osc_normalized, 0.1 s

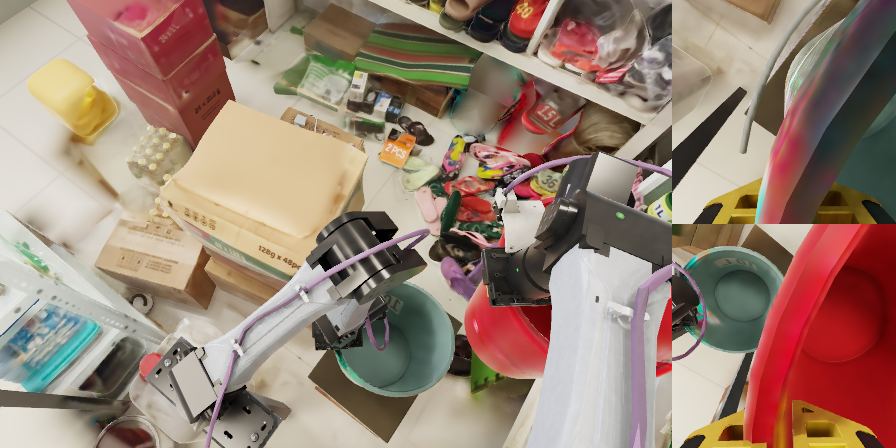R 355 -96 161, 14 6 -99, 60 -80 4, 5. L 228 89 -247, 8 6 -99, 62 -78 1, 4. Camera 89 -9 702, 34 25 -91, 59 -81 0

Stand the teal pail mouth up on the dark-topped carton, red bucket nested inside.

[0.000, 0.000, 0.000, 0.000, 0.000, 0.000, 1.00, 0.000, -0.004, -0.019, -0.002, -0.003, -0.004, 1.00]
